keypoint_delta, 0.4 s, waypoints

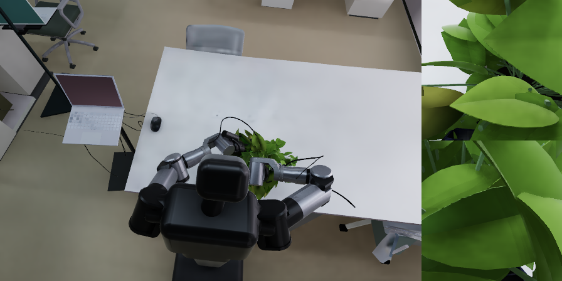R 332 1283 465, 45 86 23, 33 9 -94, 7. L 276 1284 601, 74 67 11, 23 -9 -97, 17. Camera 1410, 2 88 48, 100 -2 0

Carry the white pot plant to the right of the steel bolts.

R498500500503501491498499503 L488472498509499468488505542
